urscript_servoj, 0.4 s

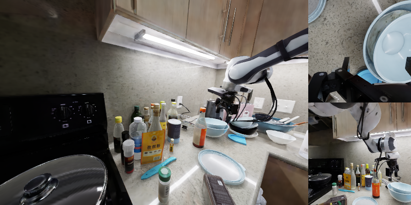R joints -50 27 28 -96 -15 126 104, 630 -301 189, 11 -5 -99, 87 -48 12, 87. Camera 378 394 393, 81 -54 -21, -55 -84 3
servoj([-0.8716, 0.4639, 0.4962, -1.6734, -0.2603, 2.2034, 1.8085])
rq_move(2)

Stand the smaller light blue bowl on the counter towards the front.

servoj([-0.8767, 0.4742, 0.5053, -1.6574, -0.2810, 2.2085, 1.8363])
rq_move(0)
